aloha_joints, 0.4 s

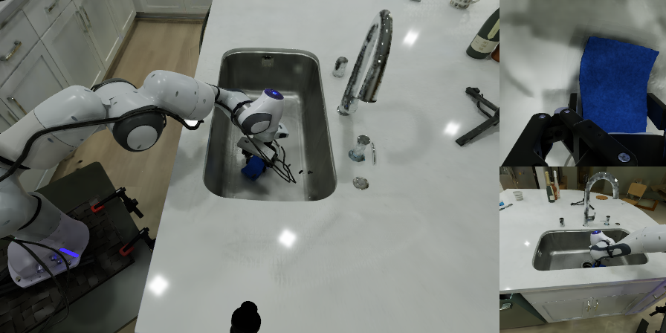R joints -2 69 -5 -63 2 120 -29, 690 -70 -235, -22 -3 -98, -40 92 6, 74. Camera 242 -605 744, 36 46 -81, 79 -61 0
[-0.036, 1.208, -0.088, -1.096, 0.027, 2.090, -0.512, 0.85]

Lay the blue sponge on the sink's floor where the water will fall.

[-0.037, 1.208, -0.088, -1.092, 0.027, 2.088, -0.512, 0.23]
